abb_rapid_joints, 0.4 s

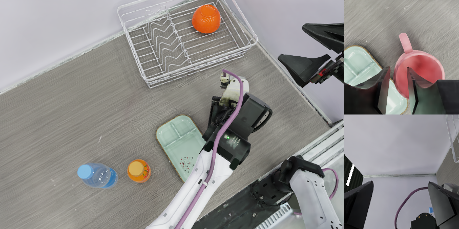R joints -53 44 42 5 -63 96, 254 -360 365, 98 17 2, 1 6 -100, 87. L joints -69 137 129 -45 -20 -24, 248 -225 112, 52 -41 -75, -62 -79 1, 27. Camera 142 8 758, 28 -18 -94, -53 -85 0
T_ROB_R: MoveAbsJ [-53.2,44.1,42.4,4.5,-62.8,96.1], vmax, fine, tool0;
T_ROB_R: g_MoveTo 87.0;
T_ROB_L: MoveAbsJ [-69.4,137.3,128.9,-44.6,-19.9,-24.4], vmax, fine, tool0;
T_ROB_L: g_MoveTo 27.4;

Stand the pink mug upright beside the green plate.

T_ROB_L: MoveAbsJ [-69.3,137.4,128.6,-45.3,-19.6,-24.0], vmax, fine, tool0;
T_ROB_L: g_MoveTo 29.6;
